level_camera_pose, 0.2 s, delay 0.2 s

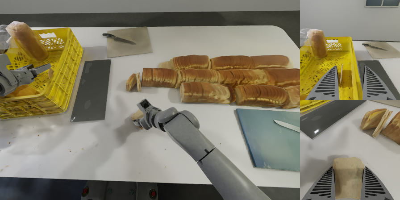R -68 684 301, -39 82 42, 74 1 67, 85. L -567 472 489, -4 47 88, 100 0 4, 78. Camera 721, -2 86 51, 100 3 0
R483671325461582542574501567085 L358618372496547588600500504078

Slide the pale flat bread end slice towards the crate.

R469669329449581529550500587084 L374621366504549587600500495112
